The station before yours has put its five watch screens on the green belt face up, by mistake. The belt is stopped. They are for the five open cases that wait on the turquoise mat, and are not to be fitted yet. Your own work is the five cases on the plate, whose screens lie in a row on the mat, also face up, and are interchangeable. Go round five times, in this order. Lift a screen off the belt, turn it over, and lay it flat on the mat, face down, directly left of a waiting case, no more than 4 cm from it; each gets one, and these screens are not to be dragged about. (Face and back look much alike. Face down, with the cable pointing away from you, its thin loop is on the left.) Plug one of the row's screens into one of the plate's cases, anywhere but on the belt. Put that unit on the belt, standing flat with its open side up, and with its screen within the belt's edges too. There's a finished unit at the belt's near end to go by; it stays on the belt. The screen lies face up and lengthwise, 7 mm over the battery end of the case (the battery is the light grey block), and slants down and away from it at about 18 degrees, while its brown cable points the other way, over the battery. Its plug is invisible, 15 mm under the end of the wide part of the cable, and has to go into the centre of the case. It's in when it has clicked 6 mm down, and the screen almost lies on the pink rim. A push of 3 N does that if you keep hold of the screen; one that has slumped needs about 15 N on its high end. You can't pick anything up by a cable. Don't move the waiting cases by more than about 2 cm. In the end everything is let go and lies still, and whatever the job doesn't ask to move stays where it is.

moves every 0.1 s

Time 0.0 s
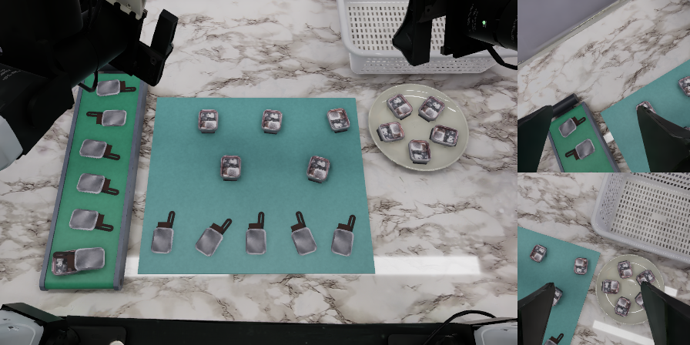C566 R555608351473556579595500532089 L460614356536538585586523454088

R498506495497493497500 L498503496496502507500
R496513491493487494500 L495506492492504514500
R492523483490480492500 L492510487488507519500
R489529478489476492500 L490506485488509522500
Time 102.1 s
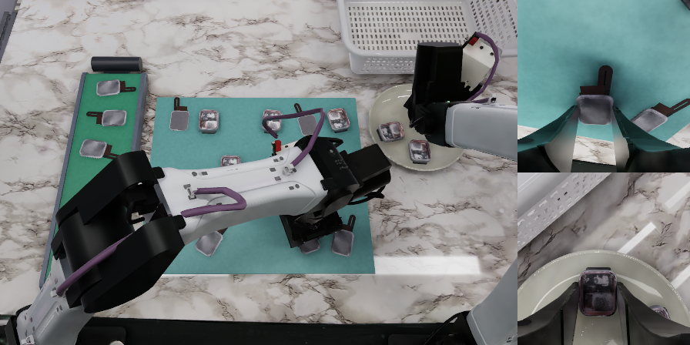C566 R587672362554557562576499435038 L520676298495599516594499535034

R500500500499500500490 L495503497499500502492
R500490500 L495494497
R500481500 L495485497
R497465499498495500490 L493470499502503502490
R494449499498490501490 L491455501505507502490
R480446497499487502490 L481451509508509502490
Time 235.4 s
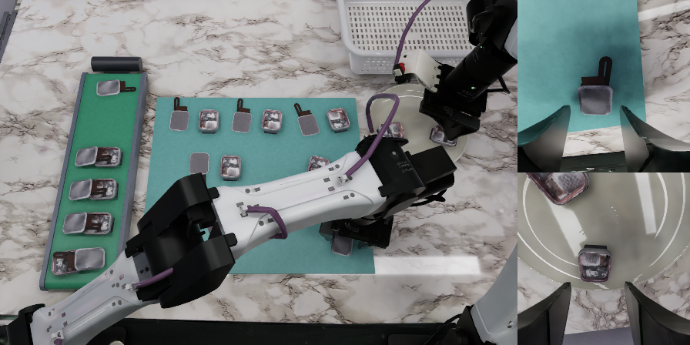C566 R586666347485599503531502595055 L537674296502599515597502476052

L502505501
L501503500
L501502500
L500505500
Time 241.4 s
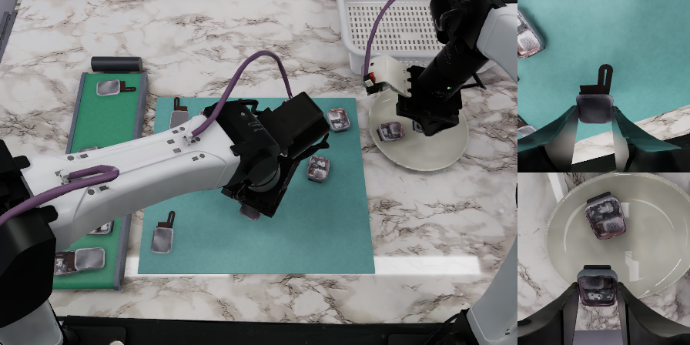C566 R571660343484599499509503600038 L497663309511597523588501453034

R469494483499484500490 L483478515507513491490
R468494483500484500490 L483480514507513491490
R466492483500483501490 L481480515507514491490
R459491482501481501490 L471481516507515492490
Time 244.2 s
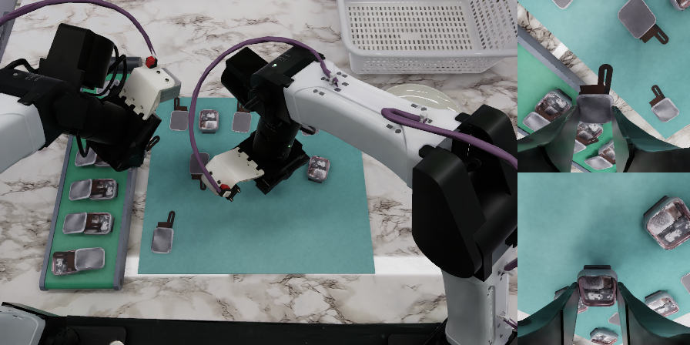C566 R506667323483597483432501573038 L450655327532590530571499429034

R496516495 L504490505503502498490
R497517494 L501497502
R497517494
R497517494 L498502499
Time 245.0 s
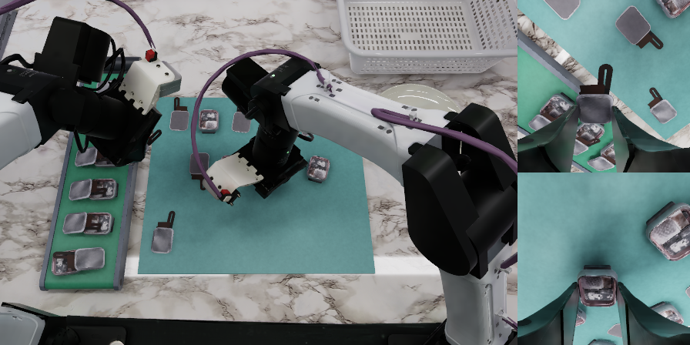C566 R506672323483597484432500573038 L451653328534589532570499428034

R498507494 L499502500
R498507493 L499502500
R498507493 L499502500
R498507493 L499502500
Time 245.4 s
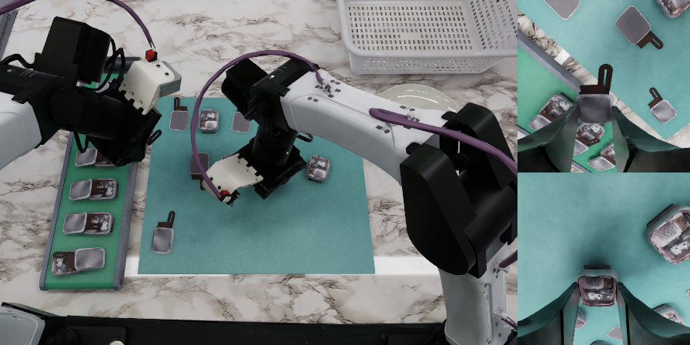C566 R506673322483597483431501573038 L451653328534589532570499428034

R499505495 L499502500
R499502497 L499502500
L499502500
L499502500
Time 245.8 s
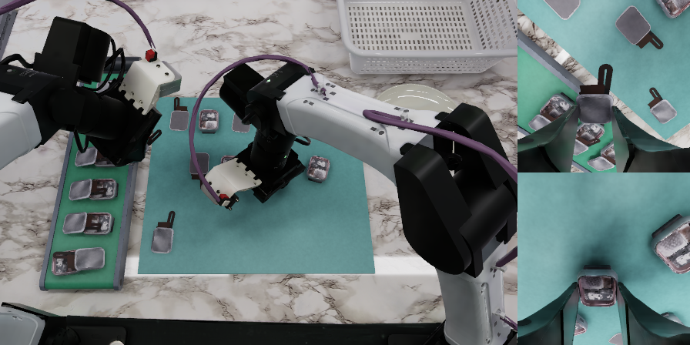C566 R505674321484597481431502572038 L451653328534589532570499428034

L499502500
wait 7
R500499500500500500514
R500499500500500500514
R500499501500500500513
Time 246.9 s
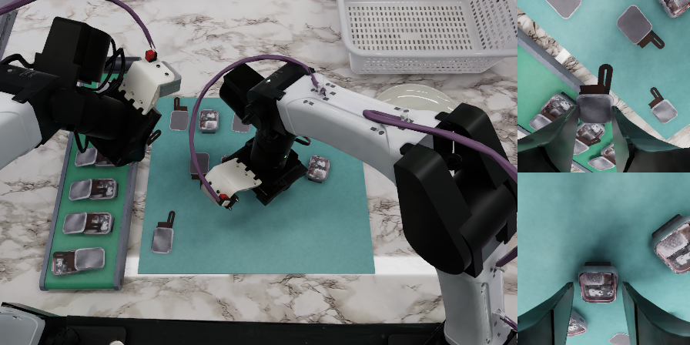C566 R505674321484597481431502572050 L451653328533589532570499428034

hold
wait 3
R500494500
R500490500
R500481501
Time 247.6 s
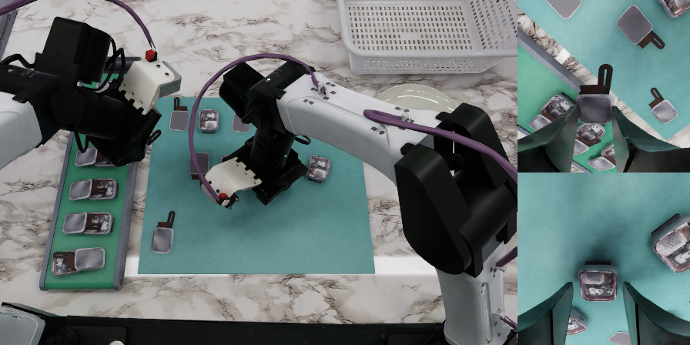C566 R505673321484597481431503572051 L451653328533589532570499428034

R500474500
R500471500502509501500
R501470499504517502500
R505467498505524504500
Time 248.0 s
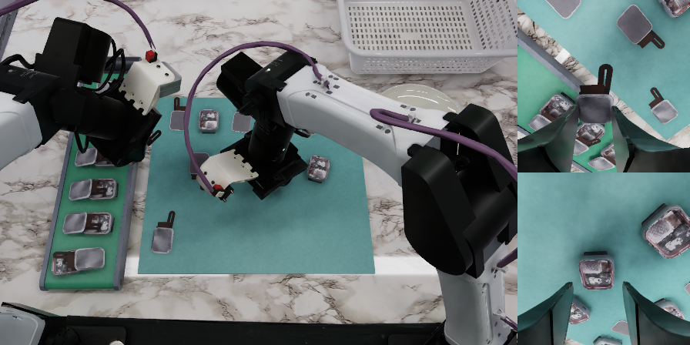C566 R505668321483597482437503578051 L451653328533589532570499428034

R507461499507527506500
R515462500507528507508
R521467503507530508508
R530477505506531509506
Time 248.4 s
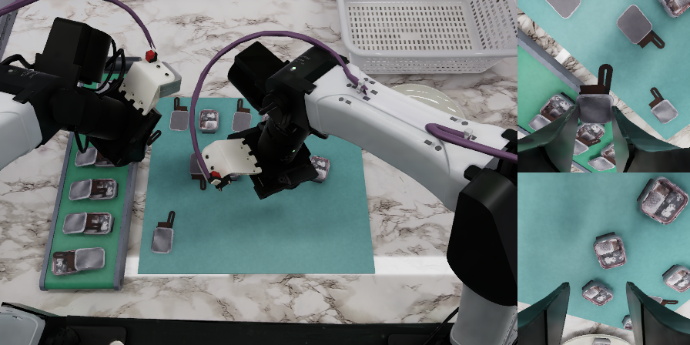C566 R509659318476597491457498590058 L451653328533589532570499428034

R534483507506531509500
R534487509506531511500
R531487509507530512500
R529488509507529513500 L508501498
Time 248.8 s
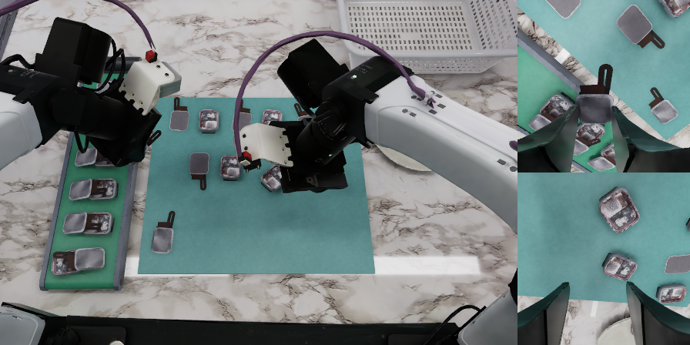C566 R521657317469595501486494599058 L451653328533589532570499428034

R528488509506529514500 L515502497501500499490
R528489510506529516500 L529504494
R528489510506528516500 L542504492502500498490
R517491509505520513500 L535501495502500498490
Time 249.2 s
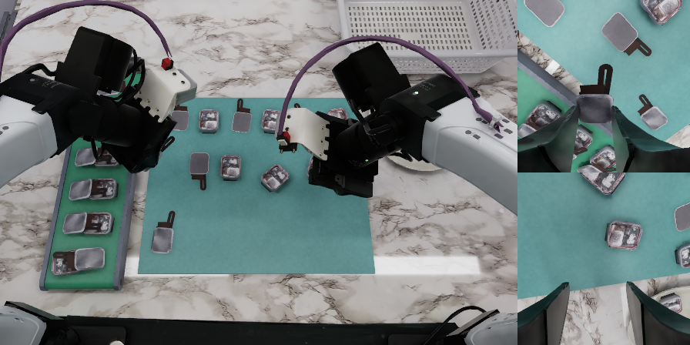C566 R532656317462592512515493599058 L458655326534589531569499427034

R513490509505517512500 L536501496503498498490
R512491510505515512500 L536503497502497498490
R516494506504516512500 L542505495502497498490
R520492507504518513500 L549506493
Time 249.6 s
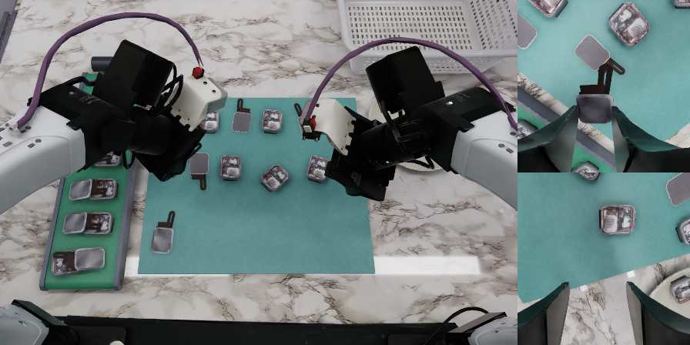C566 R537656317457588519531495595058 L469657323535588532568499427034

R520490508505518513500 L548505494502497498490
R518490508505517513500 L547503496503497498490
R518491507504516513500 L549500497504497497490
R517491507504516514500 L551497500505497497490
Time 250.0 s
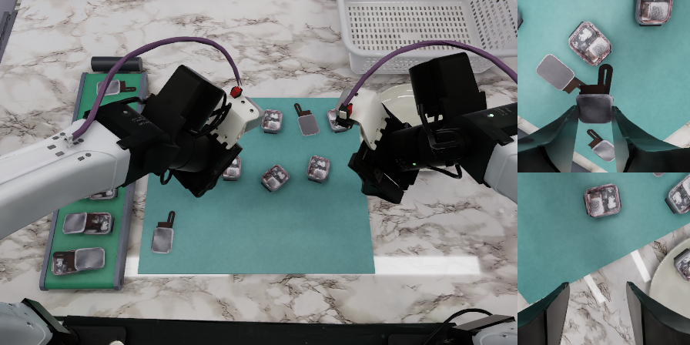C566 R544654317453584527548499588058 L481662318534589530568499427034

R517492507503516514500 L553494502506497496490
R510493507504511511500 L541488507506497495490
R509493507505506507500 L537488507506497495490
R509493506505502505500 L533489507505497496490
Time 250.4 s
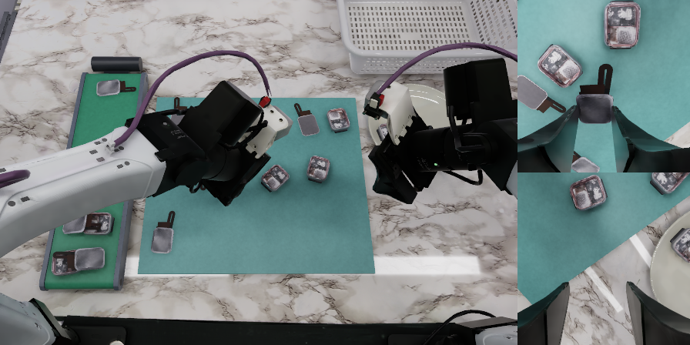C566 R549654317450580532558504582058 L491664317535588532569499427034

R511494505505500503500 L536491505505498497490
R513494504505500502500 L536492503504499497490
R511495503505499501500 L530491503504498496490
R509495502505498501500 L524492506505498496490
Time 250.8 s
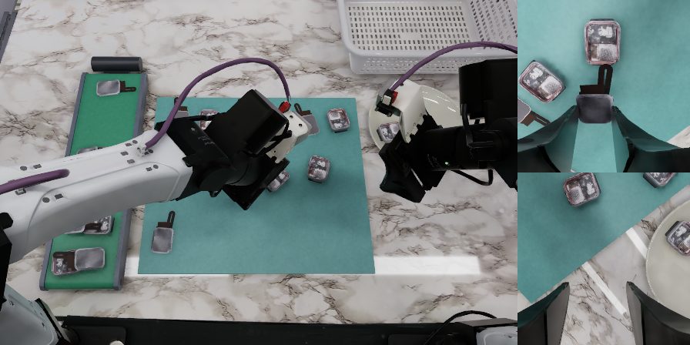C566 R552654318449580533560505580058 L497666315534588532569499428034

R508494502506498501500 L520493506505498496490
R509494503506498500500 L519494506505499496490
R509494503506498500500 L518496505504500497490
R508495502505498500500 L517497504504500497490
